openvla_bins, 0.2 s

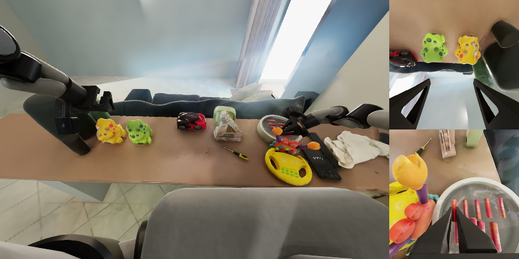R 413 17 589, -63 47 63, 17 -70 69, 9. L -328 -68 426, -2 28 96, -100 2 -3, 90. Base. Camera 491, 0 -69 -73

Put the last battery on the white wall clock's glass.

127 131 131 128 128 128 0 128 128 128 128 128 128 255 128 128 128
